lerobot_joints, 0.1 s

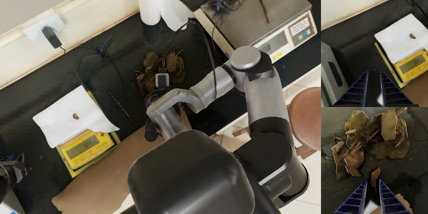R joints -64 -47 75 -127 -33 104 31, 350 -169 23, 50 -27 -82, -48 -88 0, 27. L joints 109 104 103 -124 102 30 91, 391 321 175, 54 -29 -79, -47 -88 0, 27. Camera 105 2 1014, 21 -14 -97, -54 -84 0
{"right_j1.pos": -63.7, "right_j2.pos": -46.5, "right_j3.pos": 74.9, "right_j4.pos": -126.9, "right_j5.pos": -33.1, "right_j6.pos": 103.6, "right_j7.pos": 31.1, "right_grip.pos": 26, "left_j1.pos": 109.4, "left_j2.pos": 104.3, "left_j3.pos": 103.2, "left_j4.pos": -123.8, "left_j5.pos": 102.1, "left_j6.pos": 30.1, "left_j7.pos": 91.1, "left_grip.pos": 26}

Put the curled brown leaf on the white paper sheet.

{"right_j1.pos": -65.6, "right_j2.pos": -47.0, "right_j3.pos": 78.0, "right_j4.pos": -127.2, "right_j5.pos": -33.9, "right_j6.pos": 102.1, "right_j7.pos": 33.7, "right_grip.pos": 26, "left_j1.pos": 109.4, "left_j2.pos": 104.3, "left_j3.pos": 103.2, "left_j4.pos": -123.8, "left_j5.pos": 102.1, "left_j6.pos": 30.1, "left_j7.pos": 91.1, "left_grip.pos": 26}
